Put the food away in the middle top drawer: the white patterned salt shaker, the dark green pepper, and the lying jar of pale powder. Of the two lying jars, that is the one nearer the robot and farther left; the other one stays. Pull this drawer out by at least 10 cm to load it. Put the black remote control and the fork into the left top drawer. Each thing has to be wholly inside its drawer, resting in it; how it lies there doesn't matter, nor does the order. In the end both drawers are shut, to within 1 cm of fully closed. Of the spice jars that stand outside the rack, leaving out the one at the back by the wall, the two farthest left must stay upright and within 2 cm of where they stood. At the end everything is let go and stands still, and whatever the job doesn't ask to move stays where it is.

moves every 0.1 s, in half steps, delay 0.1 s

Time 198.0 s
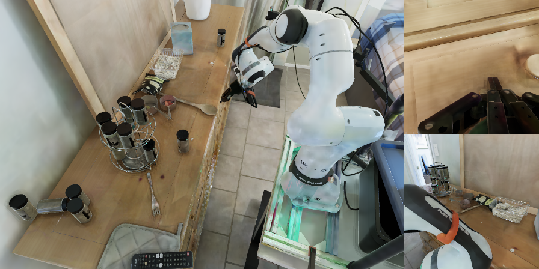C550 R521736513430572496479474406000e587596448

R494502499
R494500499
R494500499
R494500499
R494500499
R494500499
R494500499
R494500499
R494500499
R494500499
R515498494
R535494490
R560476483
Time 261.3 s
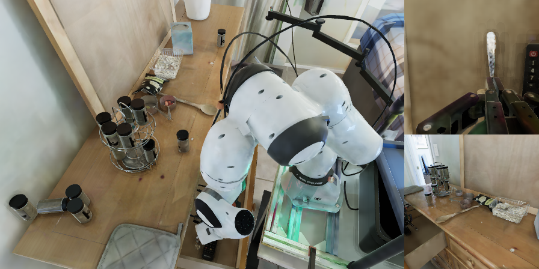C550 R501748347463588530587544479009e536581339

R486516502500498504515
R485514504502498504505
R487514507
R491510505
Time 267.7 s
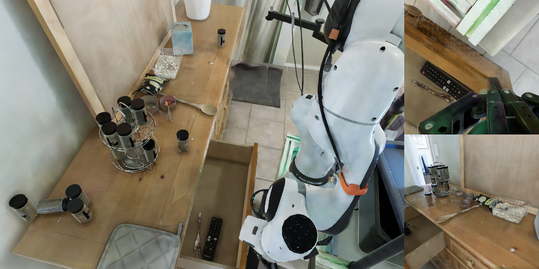C550 R547708311495598518529519406000e581549356

R510582503500516502500
R497586510502510502500
R487586510502506500500
R479566506
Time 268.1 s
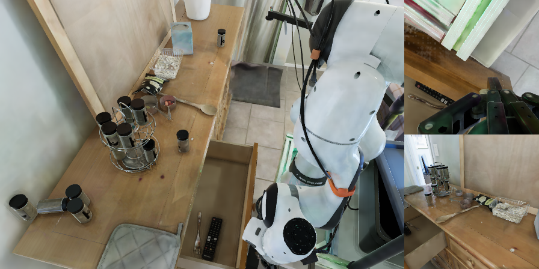C550 R547719314495598518523518404000e573553348

R476546501504504502500
R472528499504504502500
R470514496503504504500
R470508498503504504500
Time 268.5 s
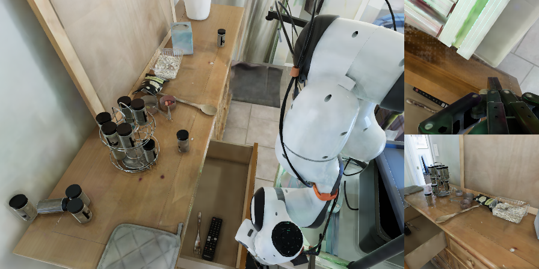C550 R544723314495598518521519404000e568556344

R469508502503504504500
R465508508505504507500
R454508511505506509500
R434510514508510515500
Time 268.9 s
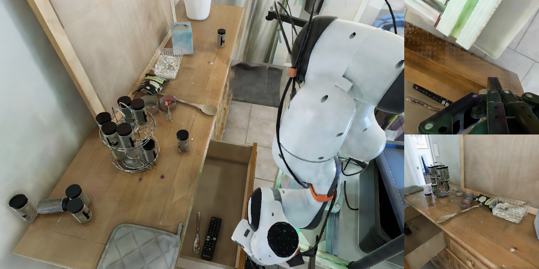C550 R540723314494598518518519404000e566557344

R419512518510514519500
R405516523513516524500
R392520525517518528500
R413520522515514524500
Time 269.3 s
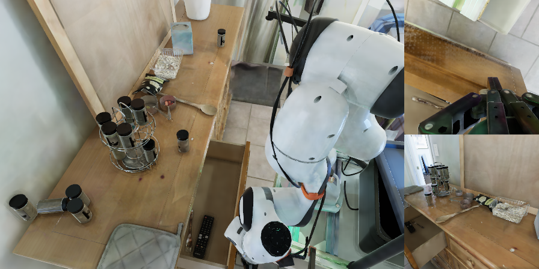C550 R530724316487597521509523403000e565558342

R409522523517514526500
R404526525518514530500
R419522520517510526500
R409524523518510530500
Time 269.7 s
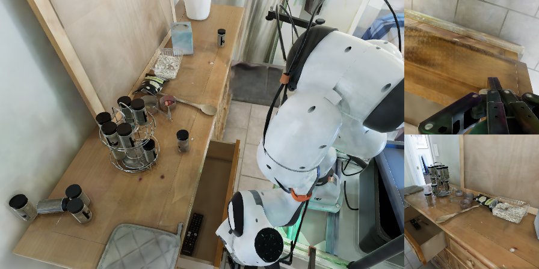C550 R521725318479594526501527404000e563561338

R400526524518510534500
R413522522515508530500
R405526523516508532500
R396526526518506536500
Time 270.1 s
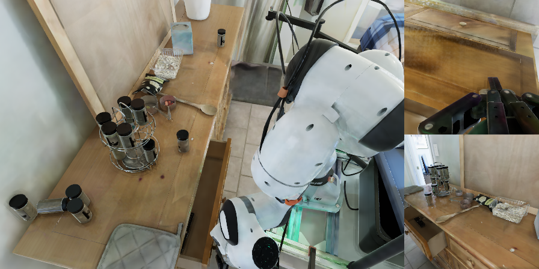C550 R511728321469589532492531405000e562566331

R413522522516504530500
R405524521516502532500e480552449
R399526522518500536500e478560445
R415522518515500530500
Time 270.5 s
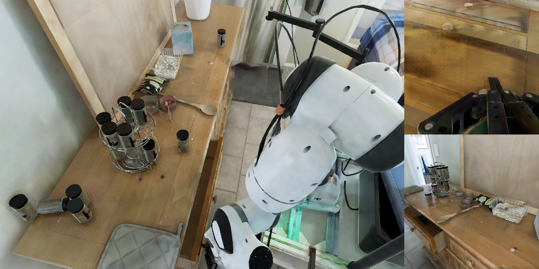C550 R501731323459583538485535408000e560571326

R411522517515498530500
R415522516515496530500
R422518515513496528500
R426518513513494526500
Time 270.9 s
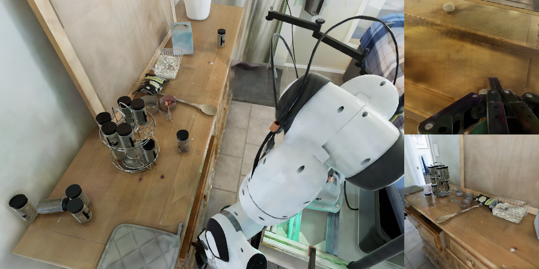C550 R493733325452578541482538409000e559575322

R434516512513494524500
R438514511511492522500
R451510506510494517500
R455510507508494515500
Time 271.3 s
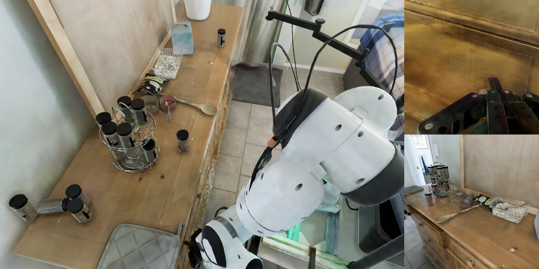C550 R488735326447573544481540410000e558580318

R457508505508494515500
R457506507508492515500
R457506507508492515500
R457506507508492515500
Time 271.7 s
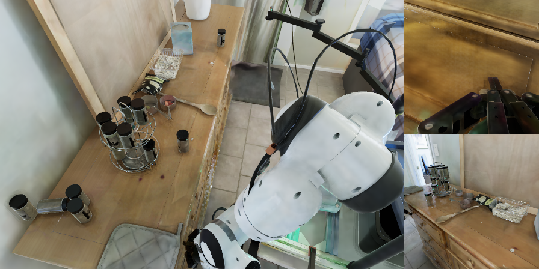C550 R485735327445571544481541411000e557582316

R461506505506494515500
R465504504507494513500
R471504503505494511500
R473502503505494511500
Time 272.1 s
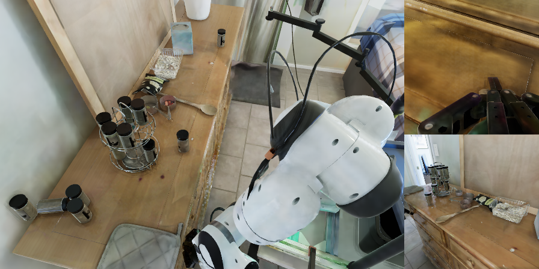C550 R483736327443569545481542411000e557584315

R475500503505494511500
R477500503505496511500
R480500502503496508500
R484500500501498506500
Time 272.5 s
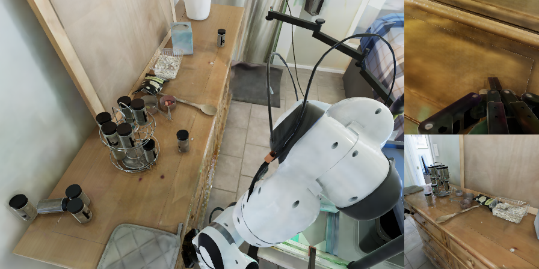C550 R481736328440566545481542411000e557585314

R490500499
R492498499
R492498501
R492498501
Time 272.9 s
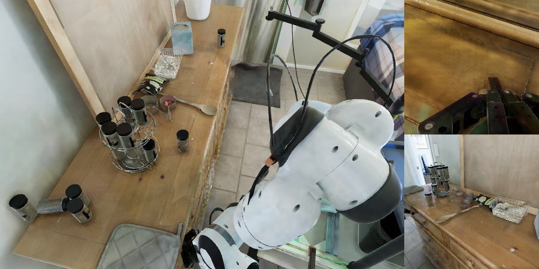C550 R481736328440566545481542411000e558585314

R492498501
R492498501
R492498501
R492498501
R492498501
R492498501
R513496495
R531494492
R560476485500500498514
R587460480
R610430477490504485527
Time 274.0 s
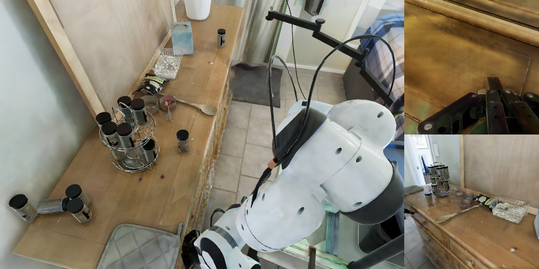C550 R483735325437564544482543411012e560583314

R624400475479510473518
R628376475472512462540
R604396486476510467538
R606390487472510462528
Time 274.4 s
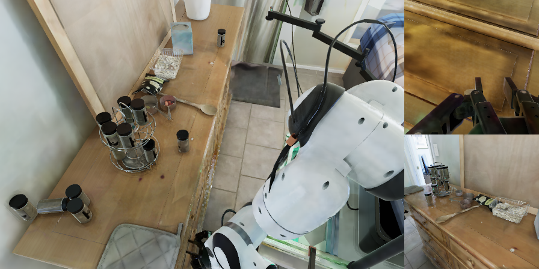C550 R493723320444572541481537409041e565572322

R589426497478508467519
R575454499483504474509
R558476501488502480500
R550494502492502485500
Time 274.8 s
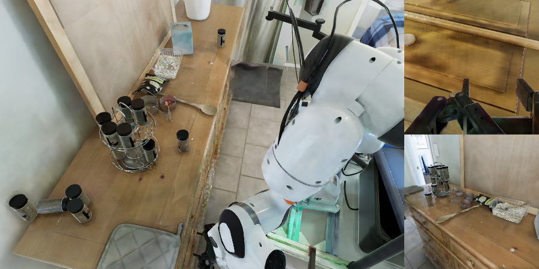C550 R499714320450579537482532407060e569561334

R544500499494502485500
R539502497494502485500
R531498498495500489500
R518494498495500493500
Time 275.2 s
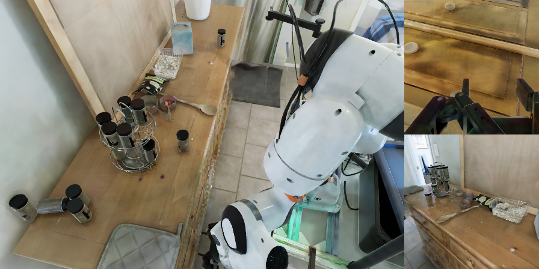C550 R504715320455582536483531407060e569559336

R510492501
R504494500
hold
hold
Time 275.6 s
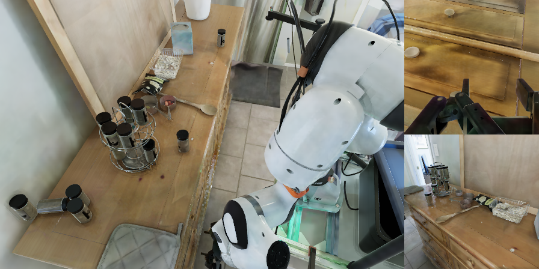C550 R505713320456583534483530406060e569558338

R498504500
R498506500
R498506500
R498506500
R498506500
R498506500
R498506500
R496504500
R496502498
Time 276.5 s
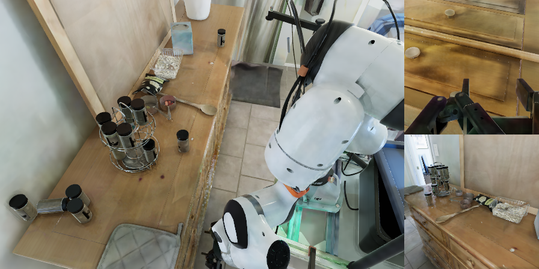C550 R505714320456583535483530406060e569558338

R497500496
R495500495
R497500496
R498500498
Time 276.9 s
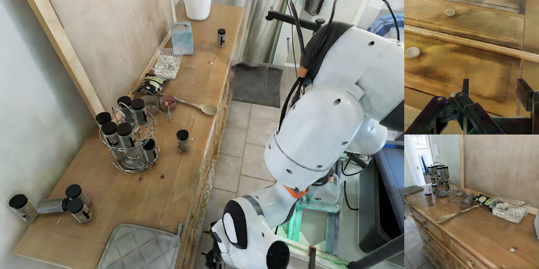C550 R504714320456583535483530406060e569558338

hold
hold
hold
hold
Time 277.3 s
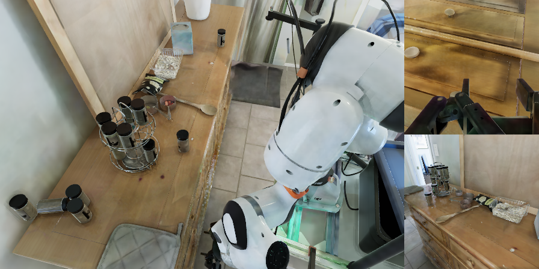C550 R504714320456583535483530406060e569558338

hold
hold
hold
hold
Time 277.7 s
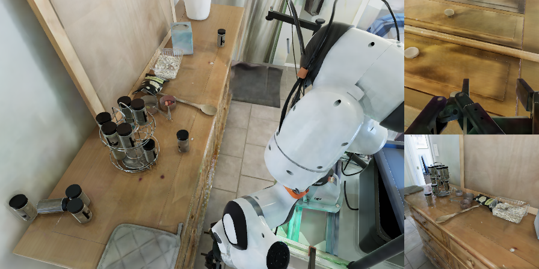C550 R505714320456583535483530406060e569558338

hold
hold
hold
hold
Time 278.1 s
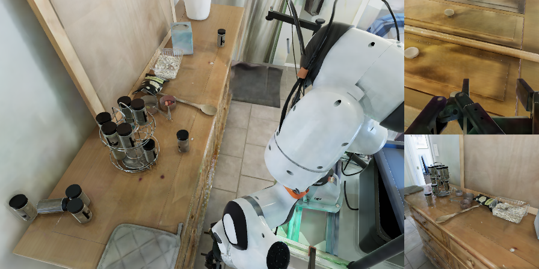C550 R505714320456583535483530406060e569558338

done
